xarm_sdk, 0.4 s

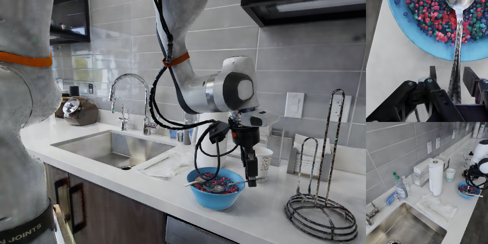R 535 -128 82, 12 -14 -98, 72 69 -1, 41. Camera 20 -437 370, 62 76 -21, 78 -63 3
arm.set_servo_cartesian([535.0, -128.2, 81.9, -179.7, 10.7, 133.6])
arm.set_gripper_position(398)

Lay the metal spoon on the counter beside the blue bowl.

arm.set_servo_cartesian([547.1, -126.9, 76.2, -180.1, 11.6, 134.0])
arm.set_gripper_position(0)
